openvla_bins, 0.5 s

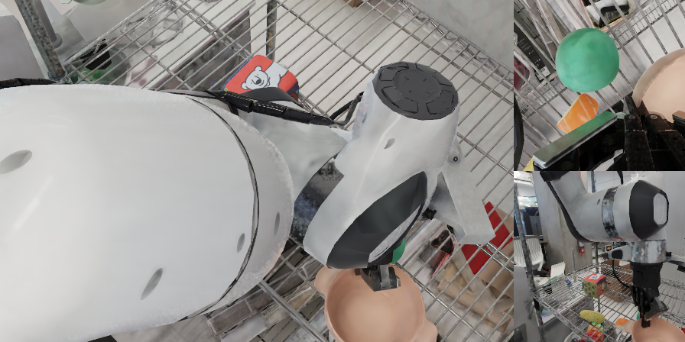R 133 118 801, 1 54 84, 16 83 -53, 4. Camera 837, 0 -46 -89

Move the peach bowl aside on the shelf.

128 136 140 128 128 128 0
